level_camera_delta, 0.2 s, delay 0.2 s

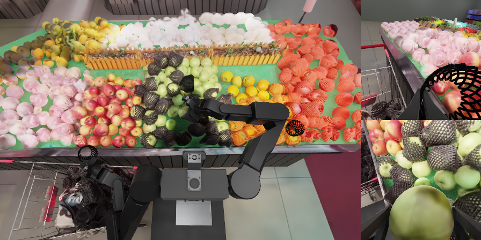R 17 895 507, -64 72 27, 38 0 92, 74. L -522 995 274, -86 9 49, 48 -13 87, 3. Camera 1121, -1 89 46, 100 1 0

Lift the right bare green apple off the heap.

R501499500500500500492 L542444598508531499497
